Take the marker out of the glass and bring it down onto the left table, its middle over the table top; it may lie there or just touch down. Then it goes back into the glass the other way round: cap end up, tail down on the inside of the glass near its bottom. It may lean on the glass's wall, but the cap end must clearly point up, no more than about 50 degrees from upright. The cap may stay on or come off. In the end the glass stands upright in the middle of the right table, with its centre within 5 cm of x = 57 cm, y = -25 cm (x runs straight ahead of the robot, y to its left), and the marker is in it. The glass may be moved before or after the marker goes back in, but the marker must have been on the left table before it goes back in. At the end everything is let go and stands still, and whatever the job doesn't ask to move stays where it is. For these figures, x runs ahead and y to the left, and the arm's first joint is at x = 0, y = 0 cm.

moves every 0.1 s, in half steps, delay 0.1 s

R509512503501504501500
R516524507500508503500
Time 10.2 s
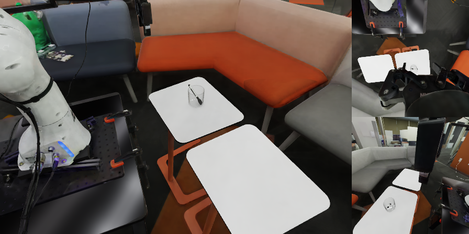C544 R469573429493600498469500595088e388467355

R534544513500516506495
R549562519500524508495
R560572521502528510492
R566578527502530513500
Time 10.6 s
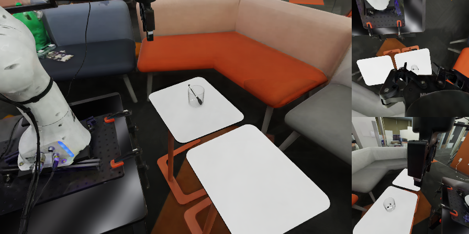C544 R473580430491600499477499597082e395467359

R569578532502530513492
R569576535502530513500
R570576537502532513493
R570574534502532513500
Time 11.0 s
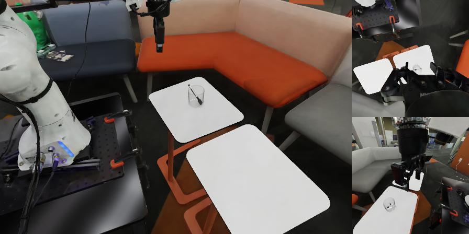C544 R480590433486599501489498599074e408467365

R570576534502532513493
R571576532502532513500
R571576532502532513493
R571576532502532513500
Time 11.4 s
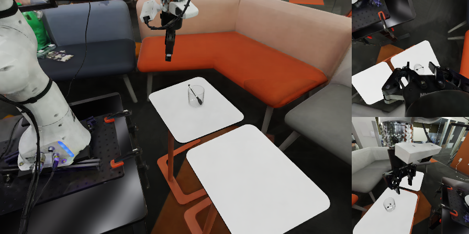C544 R489603437481598504505497600066e424471372

R573578534502532513493
R572578535503532514500
R572578535503532514493
R572578535503534514500
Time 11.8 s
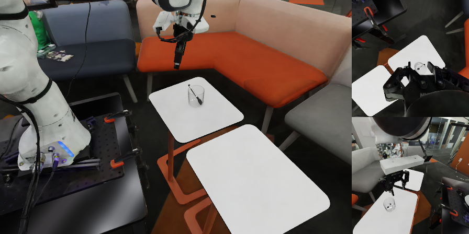C544 R497612440477597507518497598059e437476376

R572578535502534513493
R572580535502534513500
R572580535502532513493
R569574532503530511500
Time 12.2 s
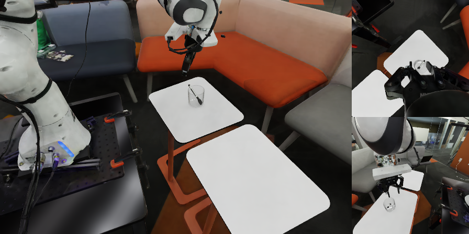C544 R505624443472595511532498595051e449485380

R556558526503524508500
R550548523502522507500
R543538522500518506500
R540532519500518506500
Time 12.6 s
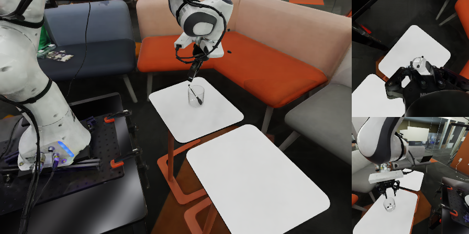C544 R512633446470594515542499591048e457493383

R536528518500516506500
R530524515500514506500
R526520511500512506494
R521516509500510506494
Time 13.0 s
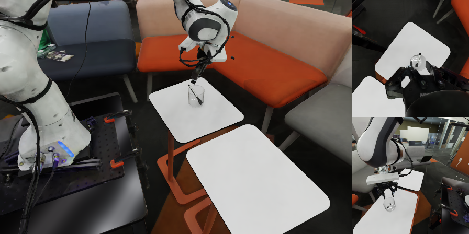C544 R516637448469594517547499588047e461498384

R520514508500510506495
R520514508500510506500
R519512507500510506500
R514508505500508506500
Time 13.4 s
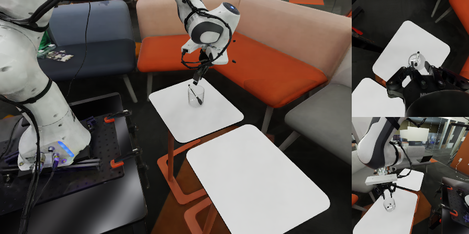C544 R518640449469593519550499586042e463501385

R511504503499506504500
R507500501499504504500
R506498500
R504496498
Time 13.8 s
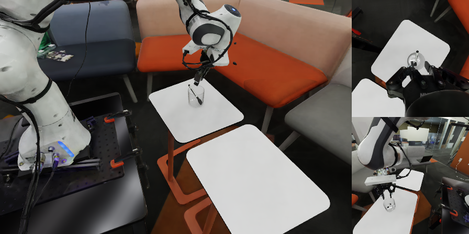C544 R519641450469593519551499586042e464502386

R504496498
R503496500
hold
hold
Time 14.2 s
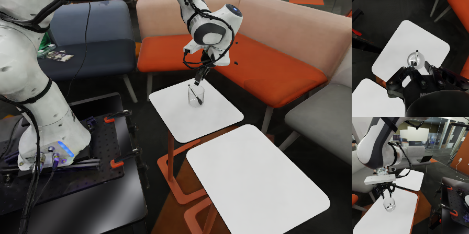C544 R519640449468593519552500585042e464502386

hold
hold
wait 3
R489506506504498507500
R478510512509498514500
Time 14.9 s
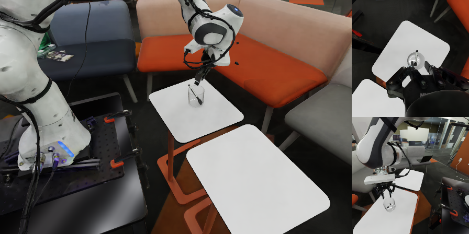C544 R519641450467592519552501585042e465503386

R464520523518494525493
R457526531523492531493
R465524528523492528494
R477526525520494522500
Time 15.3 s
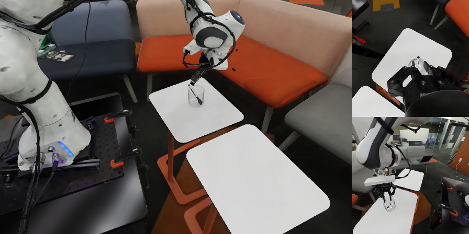C544 R513643452456587523551503586035e467506385

R483524520517494517500
R485520522514496511500
R486516520513496510500
R489512517512496508500
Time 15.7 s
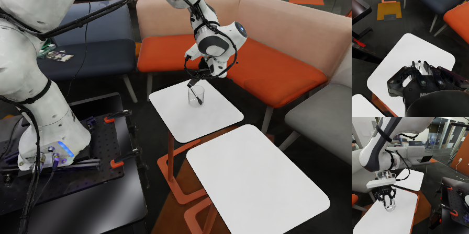C544 R510647454449582527550503587035e471512385

R492510514511496505500
R495510511509498503500
R495512509509498503500
R496510507507498501500
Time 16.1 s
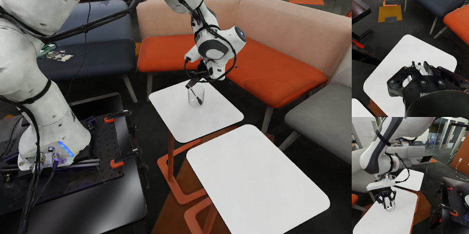C544 R508649456446580527549503587035e472515385

R499506507508498500500
R502502507507498498500
R503498506507498498500
R504498504507498498500
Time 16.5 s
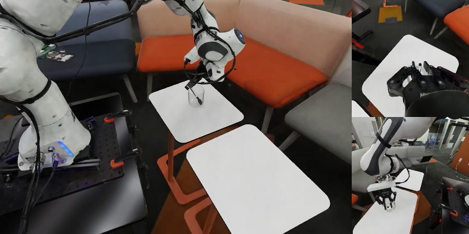C544 R507651456446579528549503587035e472516385

R504498504507498498500
R503498506507498498500
R503498503507500498500
hold
hold
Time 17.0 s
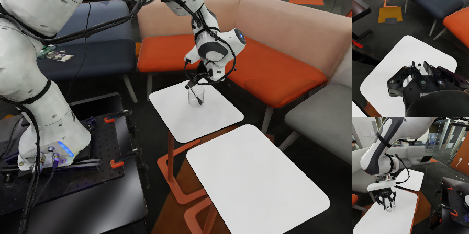C544 R507650456445579529548501588035e473516384

hold
hold
R496502502
R497500500
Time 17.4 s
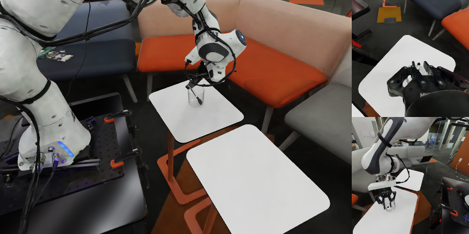C544 R508650457446578530549500587035e473516384

R496500499
hold
hold
hold
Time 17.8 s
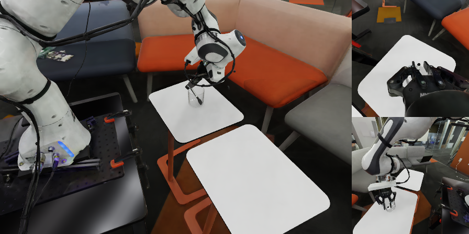C544 R508651457446578531549500587035e473516384

hold
hold
R501496499497498500466
R501496499497498500466
R501496499497498500468
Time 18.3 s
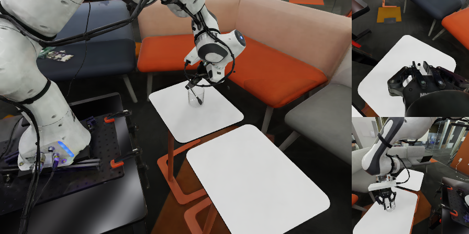C544 R507651457446578530549500587027e473516384

R500496497497498500478
R500498497497500500487
R501498496497500500490
R500500494497500500490
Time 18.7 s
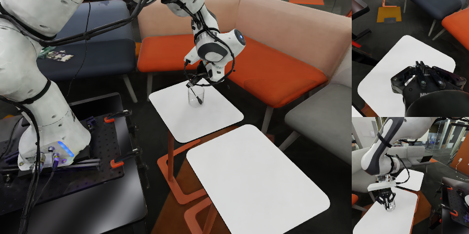C544 R507651457446579530549500587010e473516384

R500500494499500501490
R500500494
hold
hold
hold
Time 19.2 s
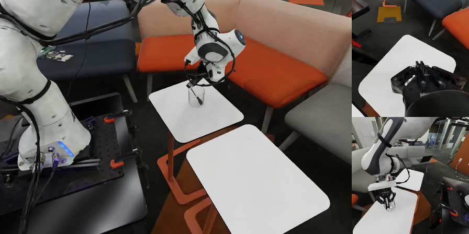C544 R508651456446579530549500587010e473516384

R497484503
R496470504
R486448509494500492491
R476428513490500482491
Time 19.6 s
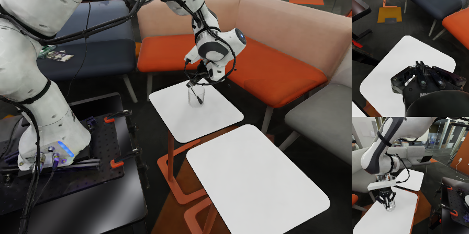C544 R508649456446579530549500587010e472514384

R465416516485500472491
R461410515481500462491
R458410509476500458491
R456412502476500455491
